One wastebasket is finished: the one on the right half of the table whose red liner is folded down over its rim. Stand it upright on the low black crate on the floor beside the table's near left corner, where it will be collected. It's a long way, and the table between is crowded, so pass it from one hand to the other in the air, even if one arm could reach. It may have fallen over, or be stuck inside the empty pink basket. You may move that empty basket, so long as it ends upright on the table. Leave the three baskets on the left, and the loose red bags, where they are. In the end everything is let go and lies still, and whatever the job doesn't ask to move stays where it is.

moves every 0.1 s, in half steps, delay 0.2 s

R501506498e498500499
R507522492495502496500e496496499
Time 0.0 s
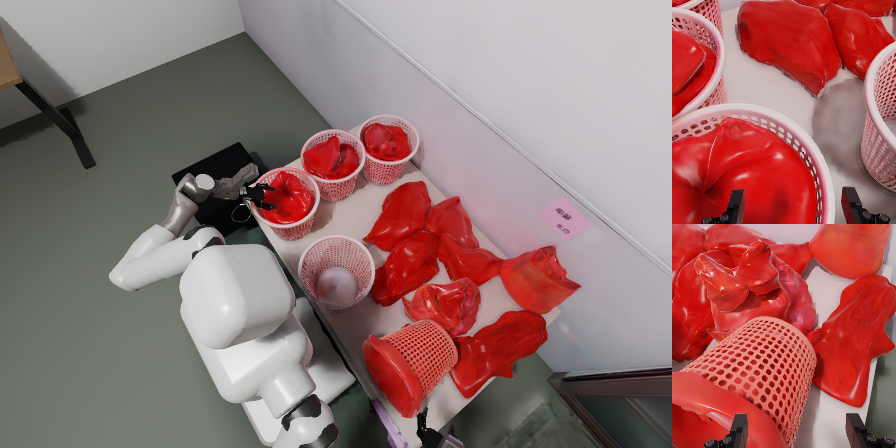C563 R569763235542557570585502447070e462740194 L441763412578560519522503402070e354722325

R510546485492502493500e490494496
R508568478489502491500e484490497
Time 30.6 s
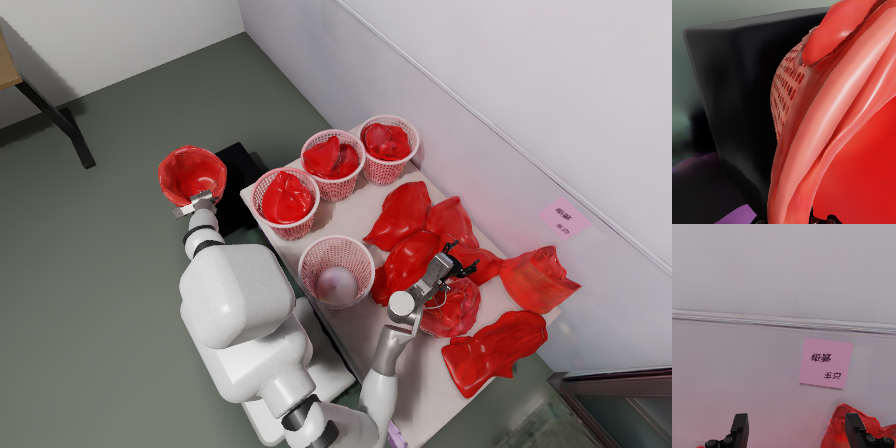C563 R594722342578502562562493422069e520749229 L342846457468581549462442572006e390744365

L503502503
hold
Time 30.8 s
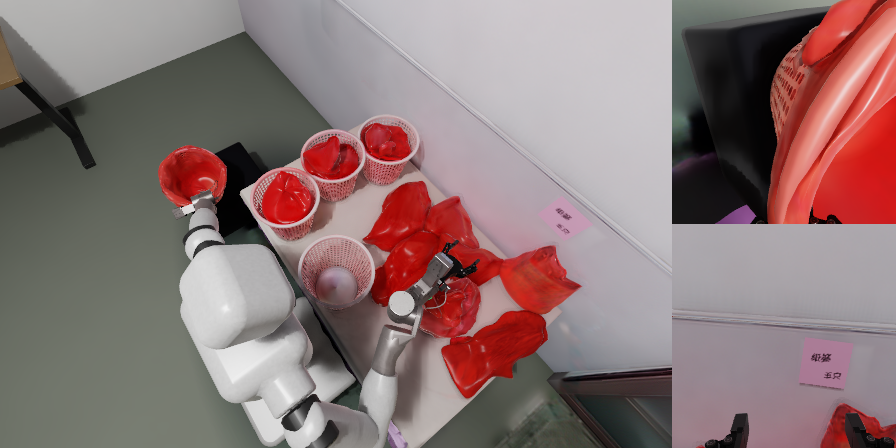C563 R594722342578502562562493422069e520749229 L342846457468581549462442572006e390744366

hold
hold
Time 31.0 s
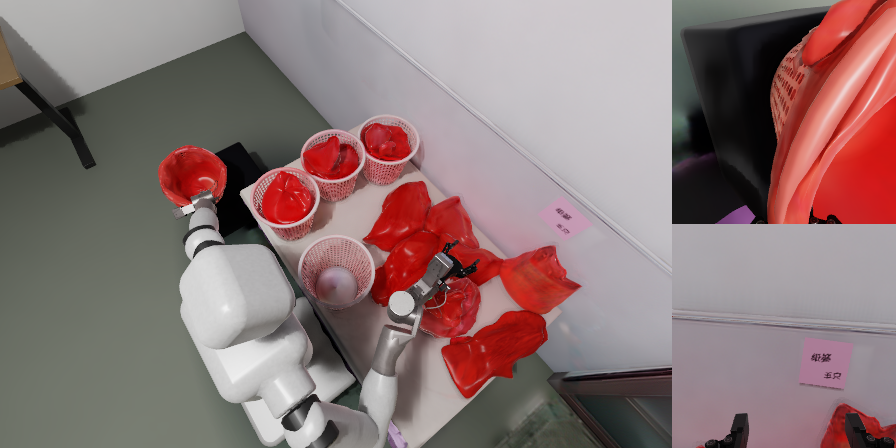C563 R594722342578502562562493422069e520749229 L342846457468581549462442572006e390743367

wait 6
L500500500500500500539
L500500500500500500539
L498502499500500500532
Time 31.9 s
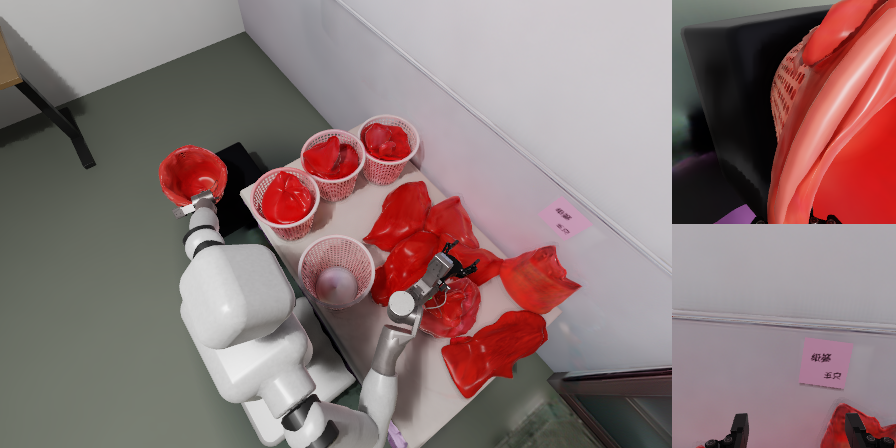C563 R594722342578502562562493422069e520749229 L342846457468581549462442572009e390743367

L498502499500500500512
hold
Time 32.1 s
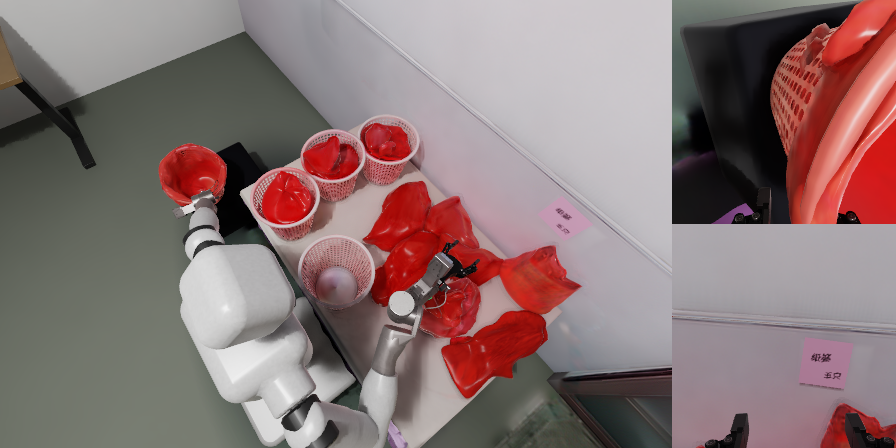C563 R594722342578502562562493422069e520749229 L342846457468581549463442572042e390743367

hold
hold
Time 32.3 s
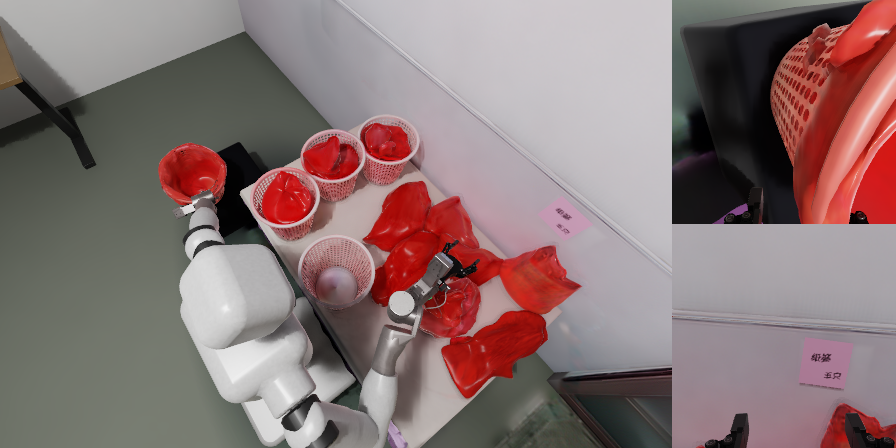C563 R594722342578502562562493422069e520749229 L342846457468581549463442572044e390743367

hold
L495492506500500500526
L491482513500500500526
